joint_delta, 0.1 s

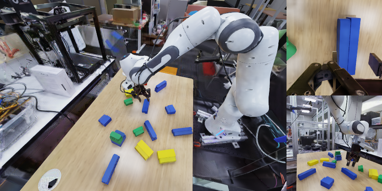R joints -11 24 5 -110 -3 114 -94, 519 -62 73, -37 1 -93, -93 1 37, 57. Camera 452 489 696, 10 -69 -72, -98 -18 4

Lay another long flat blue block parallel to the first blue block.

R500509499474497539502499
